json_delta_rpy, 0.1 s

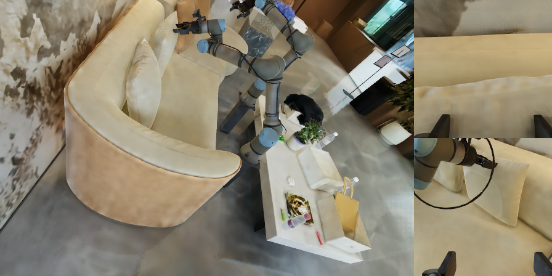R 431 -528 880, 53 59 -61, 74 -67 -1, 85. L 767 -165 726, 86 1 -50, 1 -100 0, 86. Camera 666 1246 1328, -25 -69 -68, -89 -10 44

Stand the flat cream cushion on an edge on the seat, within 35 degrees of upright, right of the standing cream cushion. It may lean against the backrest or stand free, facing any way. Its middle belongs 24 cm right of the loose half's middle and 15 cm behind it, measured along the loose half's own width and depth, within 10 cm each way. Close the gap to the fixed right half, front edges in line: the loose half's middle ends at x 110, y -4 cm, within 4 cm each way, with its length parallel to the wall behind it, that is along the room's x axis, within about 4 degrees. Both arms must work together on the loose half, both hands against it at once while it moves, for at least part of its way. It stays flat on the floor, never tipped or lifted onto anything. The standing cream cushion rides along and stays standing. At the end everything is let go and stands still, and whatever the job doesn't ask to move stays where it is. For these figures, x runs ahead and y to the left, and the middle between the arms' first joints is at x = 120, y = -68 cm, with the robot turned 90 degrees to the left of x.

{"left": {"position": {"x": 3.9, "y": 0.0, "z": 0.3}}}
